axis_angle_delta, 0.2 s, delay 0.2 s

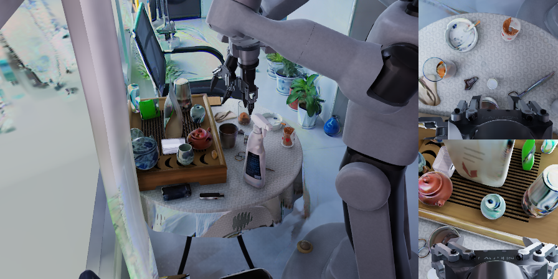R 592 -25 143, 20 36 -91, 87 -50 0, 101. L 443 -4 161, -1 -9 -100, -79 61 -5, 46. Camera -102 963 867, 47 -64 -61, -81 -59 -1

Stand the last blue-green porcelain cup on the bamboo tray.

right position: -0.4 -0.9 0.6; rotation: 0.16 -0.99 0.03 0.2
left position: 0.0 0.0 0.0; gripper: 4.7
